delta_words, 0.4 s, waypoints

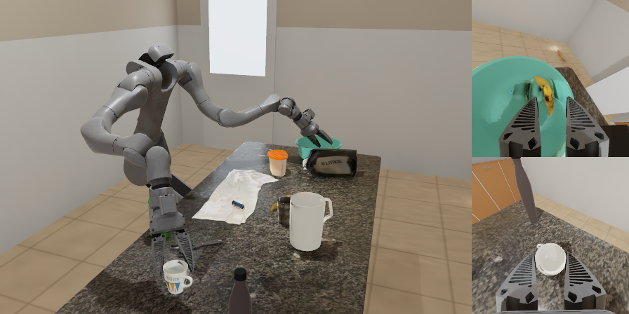R -170 710 1010, 22 77 -60, -94 0 -34, 79. L 491 731 2222, 68 70 22, 64 -42 -64, 73. Camera 829, 0 34 94, 100 0 0

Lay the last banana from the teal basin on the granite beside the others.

R right 0 tipaway 0 close 4 L right 6 down 9 away 13 ccw 3 open 2
